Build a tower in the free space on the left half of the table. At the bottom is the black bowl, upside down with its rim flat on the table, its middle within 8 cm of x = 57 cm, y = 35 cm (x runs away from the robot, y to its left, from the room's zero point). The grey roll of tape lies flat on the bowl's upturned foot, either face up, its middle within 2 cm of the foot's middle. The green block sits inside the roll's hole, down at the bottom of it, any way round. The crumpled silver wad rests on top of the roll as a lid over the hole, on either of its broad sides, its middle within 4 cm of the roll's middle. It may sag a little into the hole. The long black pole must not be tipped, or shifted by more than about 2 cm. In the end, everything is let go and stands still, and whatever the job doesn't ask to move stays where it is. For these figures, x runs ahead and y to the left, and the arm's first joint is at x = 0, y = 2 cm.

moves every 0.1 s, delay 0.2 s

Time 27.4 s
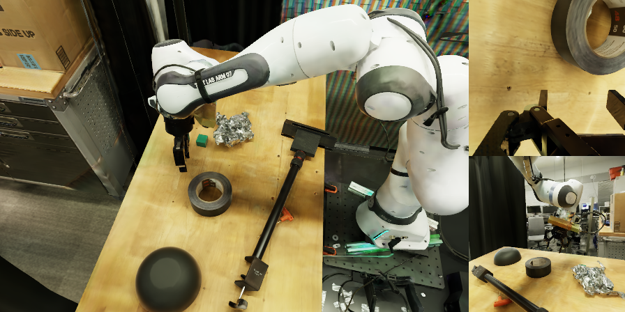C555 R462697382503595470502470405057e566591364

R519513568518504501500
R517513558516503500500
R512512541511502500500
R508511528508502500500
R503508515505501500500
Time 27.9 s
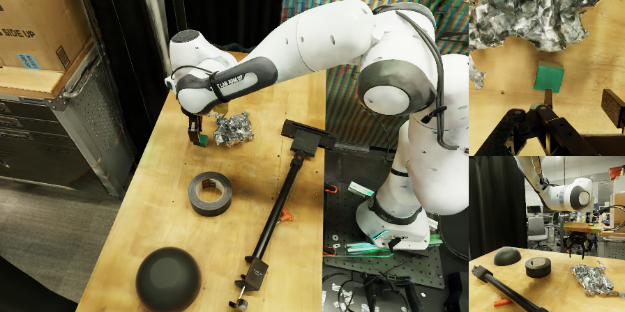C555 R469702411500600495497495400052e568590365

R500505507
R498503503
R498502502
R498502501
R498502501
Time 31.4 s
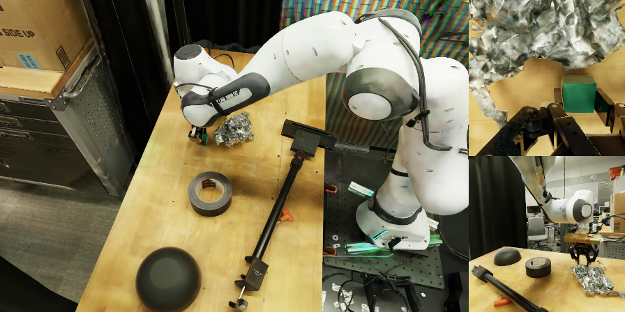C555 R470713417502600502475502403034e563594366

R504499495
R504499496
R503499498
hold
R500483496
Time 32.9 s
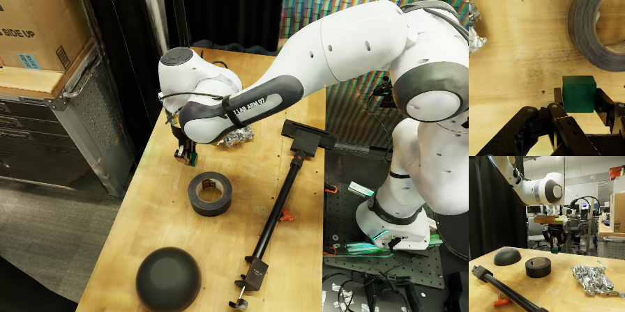C555 R465693380498600498476497403034e576584357

R490489425503502497490
R488491425503502497490
R485492425504502497490
R482495426504502498490
R479499426505503498490
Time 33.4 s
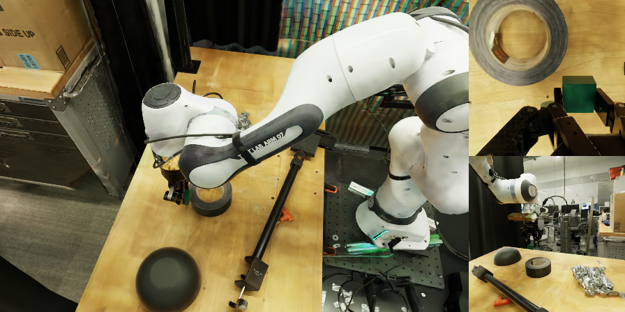C555 R463689347498600496477496403034e577584350

R478504429505503498490
R477508431505503497490
R477511442505502497490
R478512451505502498490
R480513469505503498490
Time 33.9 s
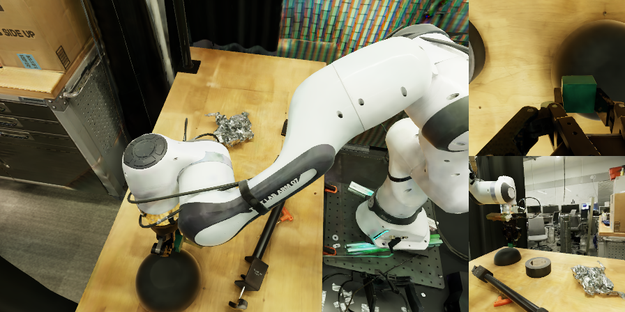C555 R460689316498600496477496403034e574586343

R483513481504503498490
R486509494504503498490
R488505501504502498490
R489502504504502498490
R491500505504502498490
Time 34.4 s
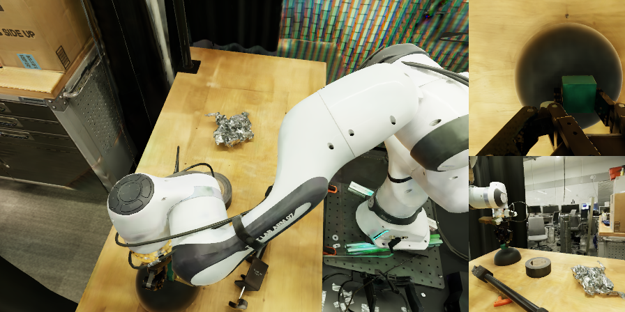C555 R458693303499600497476497403034e569591338

R492500505504502498490
R492500505504502499490
R492501504503502499490
R493500502
R495500501
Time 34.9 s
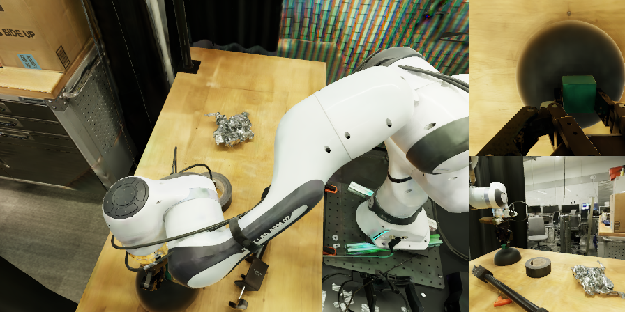C555 R457693304500600500475500403034e568592337

R497499500
hold
R501498499
R502499499
R502499500
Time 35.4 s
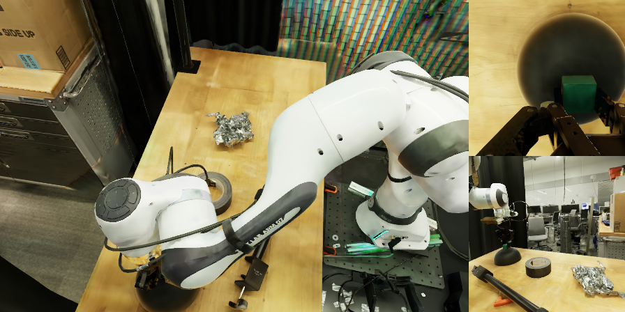C555 R455694304500600501474501403034e566593337

R502499500
R502499500
R502499500
R502499500
R502499500
R502499500
R502499500
R502499500
R502499500
R502500500
R502500501
R502501501
R502501500
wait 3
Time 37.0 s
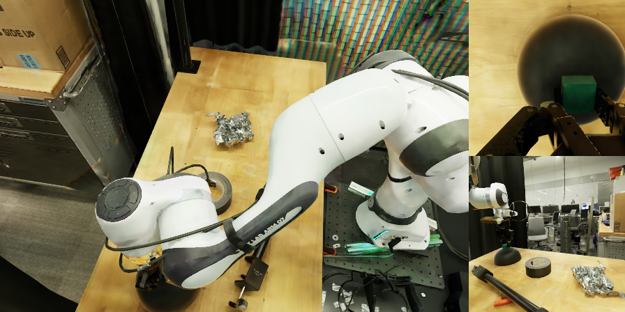C555 R455693304501600501474501403034e566593337

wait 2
R496502499
R494504499
R494504500
R494504500
R494506500
R494507500
R494508500
R494508500
R493508499500500501520
R493507499500500501520
R492506499500500501520
R492506499500500501514
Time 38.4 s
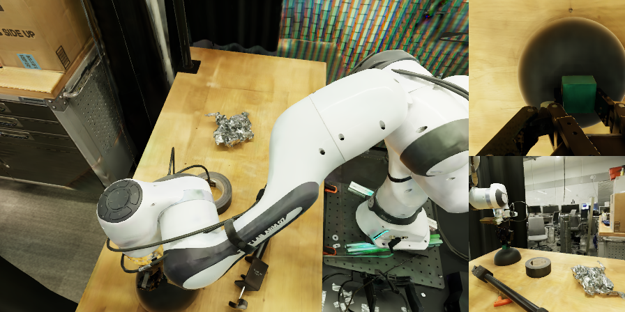C555 R456694304501600501474501403037e566593337

R492506499500500501505
R493505499
R494504499
R495501500
R496499500
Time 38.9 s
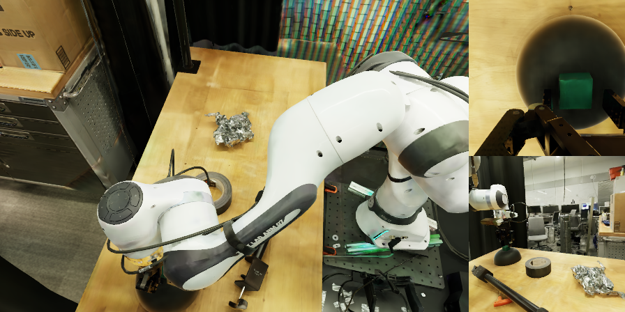C555 R455696304501600501474501403054e565594337

R497498500
R498498501
hold
R503482506
R506464511
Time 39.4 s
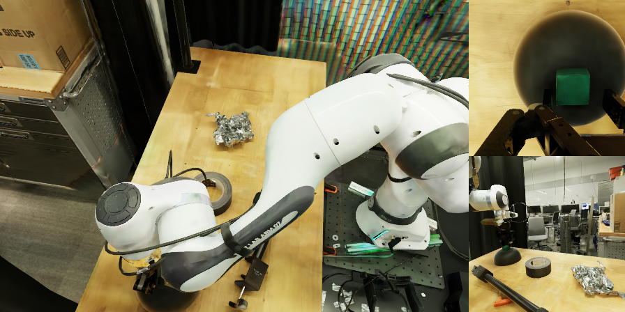C555 R454696304500600501475501403054e565594337

R518461536
R531464560500499499500
R542476580
R552488590500497498500
R557496590499496499500
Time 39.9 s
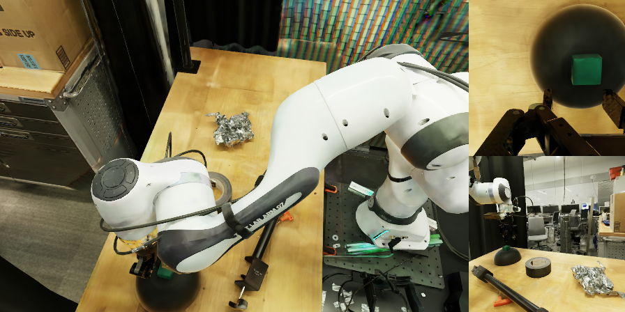C555 R454687313499600501473501404054e568591340

R558500587499496500500
R557504583499496501500
R557506582499496501500
R554512577499496501500
R551517574499496501500
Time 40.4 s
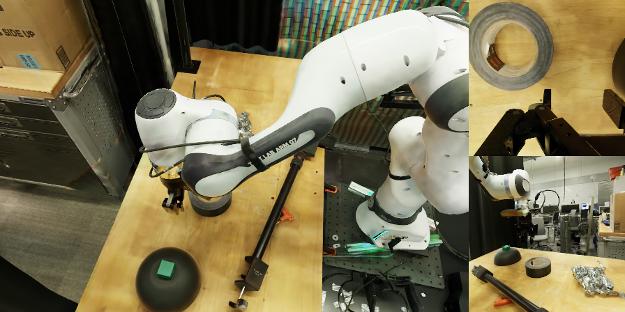C555 R467685348501600501475501403054e580582351

R543526558499496502500
R535533544499497502500
R525532523499497502500
R517528508499497501500
R511518499
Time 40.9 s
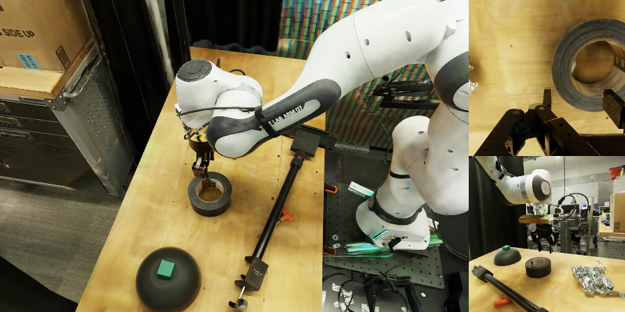C555 R479693375501600501476501403054e587579357

R506510496
R504505496
R504502496
R504502496
R504502496
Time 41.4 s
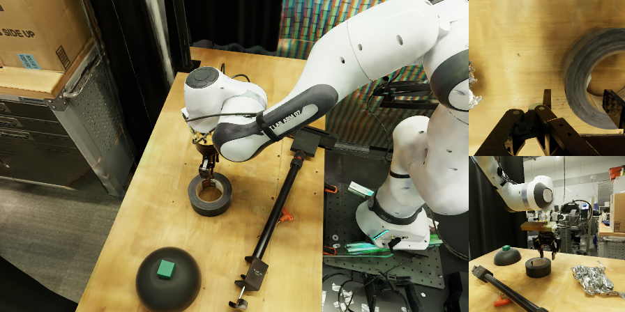C555 R481699376501600501477502403054e587580358

R504501496
R504500496
R503498496
R502497497
R501497498
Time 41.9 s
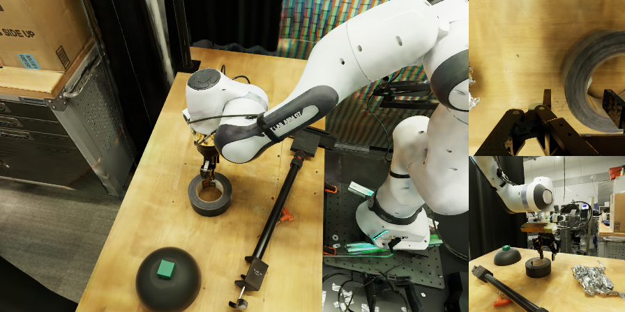C555 R482700376501600501479501402054e587580358

R501498498
hold
hold
hold
hold
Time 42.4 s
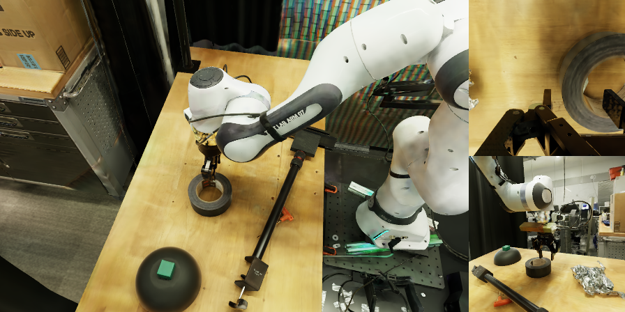C555 R483699375500600500479500402054e588579358

hold
R495514502
R492528502
R492534502
R493535503
R498526502
R502515501
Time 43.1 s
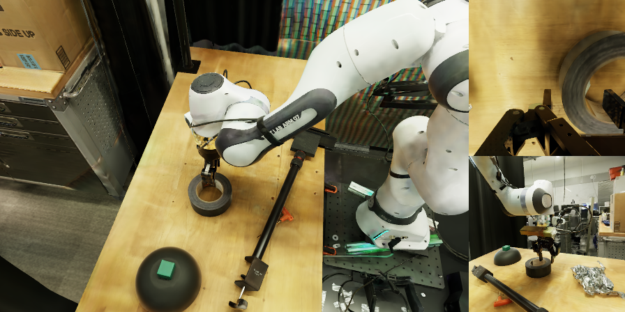C555 R482704375500600499478499402054e586580358

R502507500501500500460
R501502500500500500460
R500500500500500500460
R499500500500500500460
R499500500500500500468
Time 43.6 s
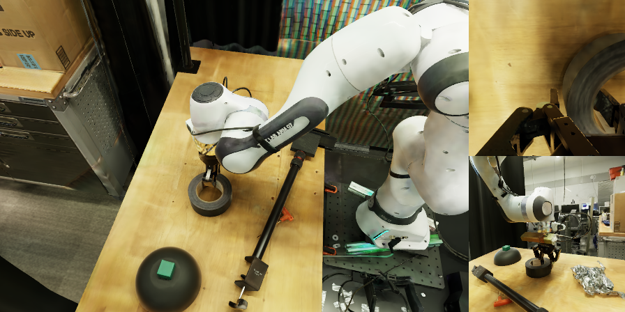C555 R483709375500600500478500402037e582581357

R500500500500500500471
R500500500500500500471
R500500500500500500471
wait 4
R499483498
R498467496
